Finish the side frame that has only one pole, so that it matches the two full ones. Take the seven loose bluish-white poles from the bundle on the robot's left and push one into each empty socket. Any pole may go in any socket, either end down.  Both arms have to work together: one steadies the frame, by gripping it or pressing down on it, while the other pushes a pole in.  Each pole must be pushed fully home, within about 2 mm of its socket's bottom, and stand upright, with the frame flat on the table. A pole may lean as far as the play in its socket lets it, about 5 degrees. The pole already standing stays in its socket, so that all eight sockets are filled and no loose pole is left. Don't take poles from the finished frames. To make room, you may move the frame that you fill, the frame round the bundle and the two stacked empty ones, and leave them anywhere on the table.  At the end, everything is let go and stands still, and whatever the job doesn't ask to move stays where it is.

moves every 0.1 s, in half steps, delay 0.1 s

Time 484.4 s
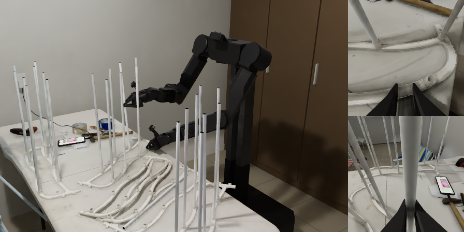C520 R429662729411527462461499592010e500665814 L461729735425555538545500589022e560668689

R522516503499498502491 L508510488
R520516506499500502491e526514508 L508510488
R520518506499500502491 L509510489
R511522502499500497491 L508510488
R502528497502500494491 L508510491
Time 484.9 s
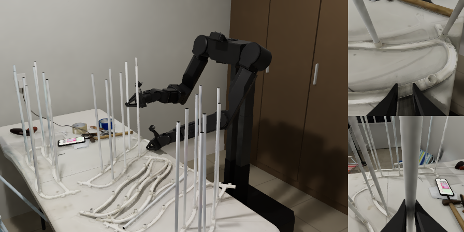C520 R433662731411522461460499592010e504666816 L461729735425555538545499589022e560668688

R499526497503502492491 L507510493
R499526497503502492491 L507508493
R501524496502500494491 L507510493
R499524497503500495491 L507510493
R499526497503502495491 L506510494
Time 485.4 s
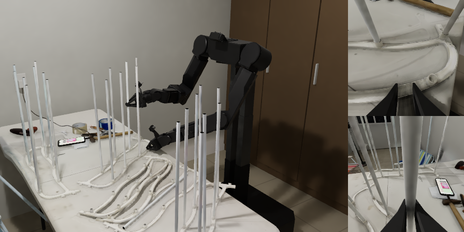C520 R433662731411522461460500592010e505667816 L461729734425555538545499589022e561668688

R499524497503502495491 L506508494
R499522497503500495491 L508510496
R501514498 L507508497
R500514500 L507508497e497496493
R500514500 L507508497e497496493
R500512500 L508510496
